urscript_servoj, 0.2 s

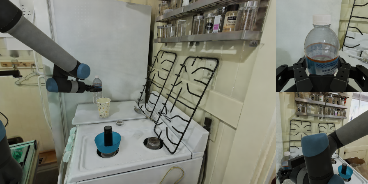R joints -145 -78 116 -22 104 -176, 453 403 182, 91 33 -25, 34 -94 0, 60. Camera 234 -558 478, 47 83 -31, 88 -48 5
servoj([-2.5358, -1.3657, 2.0220, -0.3922, 1.8187, -3.0741])
rq_move(76)

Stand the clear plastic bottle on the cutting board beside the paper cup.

servoj([-2.5333, -1.3608, 2.0257, -0.3943, 1.8218, -3.0730])
rq_move(195)
